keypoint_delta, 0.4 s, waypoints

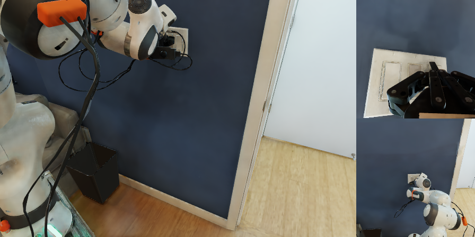R -72 261 952, 11 57 81, -99 1 12, 0. Camera 636, -1 55 83, 100 1 0

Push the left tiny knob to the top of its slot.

R501498503505500500496500501
